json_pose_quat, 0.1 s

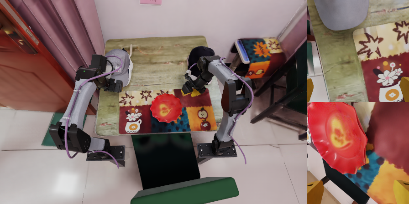R 299 -168 113, -26 53 -81, 26 -77 -59, 74. L 301 261 219, 38 -6 -92, -16 -99 0, 92. Camera -179 30 951, 46 1 -89, -2 -100 -2
{"right": {"position": [0.299, -0.168, 0.113], "rotation": [0.298, -0.936, -0.164, 0.087], "gripper": 0.074}, "left": {"position": [0.301, 0.261, 0.219], "rotation": [0.013, 0.977, -0.078, 0.198], "gripper": 0.092}}

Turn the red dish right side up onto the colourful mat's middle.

{"done": true}
